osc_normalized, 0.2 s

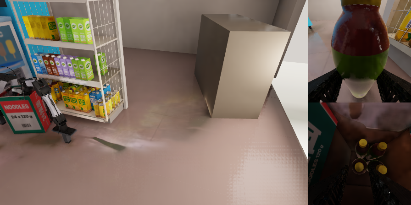R 56 72 184, -30 55 -78, 88 47 -1, 49. L 457 298 20, 92 -27 -28, -28 -96 0, 67. Camera -907 -1571 1074, 80 27 -53, 32 -95 0

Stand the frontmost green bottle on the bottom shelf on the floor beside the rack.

[0.000, 0.000, 0.000, 0.000, 0.000, 0.000, -0.03, -0.002, 0.002, -0.038, 0.003, 0.032, -0.008, 0.43]
